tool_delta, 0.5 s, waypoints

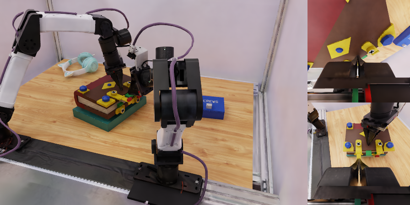R -84 459 843, -76 36 54, 58 0 82, 0. L -131 496 939, 21 98 3, 96 -21 18, 0. Camera 623, 0 52 86, 100 0 0

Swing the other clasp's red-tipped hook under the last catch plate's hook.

R470498506500495504500 L501479522512501500500
